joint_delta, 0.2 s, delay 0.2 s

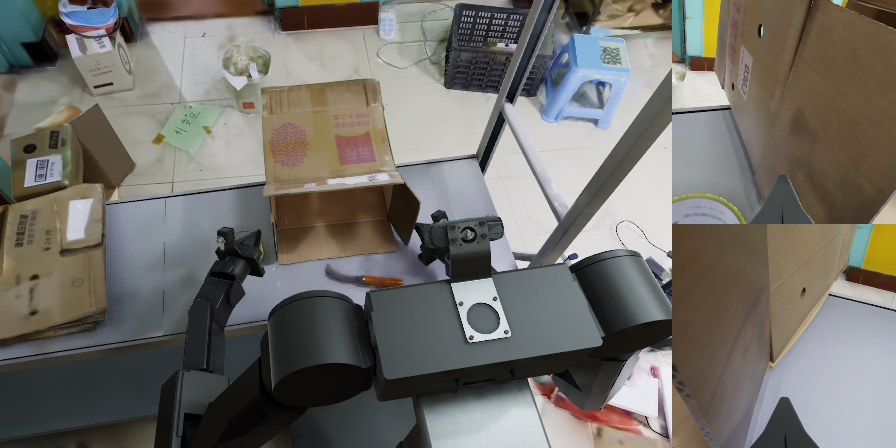R joints 4 17 28 -100 -13 -4 16, 397 -77 63, 85 42 -32, 44 -90 0, 0. L joints -11 -37 -1 93 48 -25 -8, 398 297 117, 85 -49 -18, -44 -87 24, 0. Camera -194 203 1113, 51 -7 -86, -15 -99 0

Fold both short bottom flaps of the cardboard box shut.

R499497499490502499500500 L501500499502504498499500
